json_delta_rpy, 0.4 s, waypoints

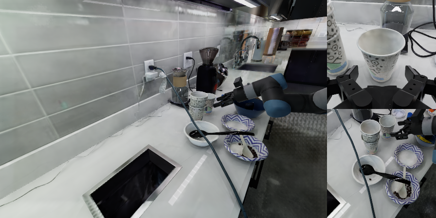R 786 165 80, 43 74 -52, 87 -50 0, 85. Camera 94 433 426, 88 5 -48, 2 -100 -6

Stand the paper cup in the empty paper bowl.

{"arm": {"position": {"x": 20.9, "y": 35.7, "z": -25.2}, "rotation": {"roll": 0.0, "pitch": 0.0, "yaw": 0.1}}}
